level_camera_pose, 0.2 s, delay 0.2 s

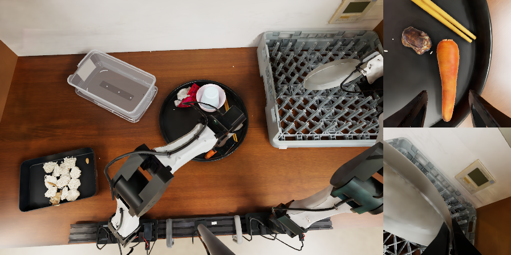R 544 623 455, -6 38 92, 69 -65 31, 3. L 103 825 266, 17 97 19, 72 1 -69, 47. Camera 897, 0 93 36, 100 0 0
R636656364494538592569435531003 L526706316517597519572501431047

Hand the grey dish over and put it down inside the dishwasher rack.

R635679363500547588573440533000 L529718320518596521572501431048
